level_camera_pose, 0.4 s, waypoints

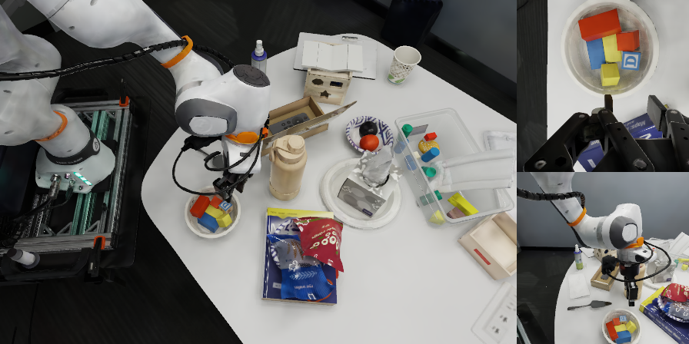R -65 772 346, -16 96 -24, 63 29 72, 43. Camera 918, 0 88 47, 100 0 0
R484693336484596476563529572043

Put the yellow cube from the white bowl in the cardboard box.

R477713328481595474564532570042
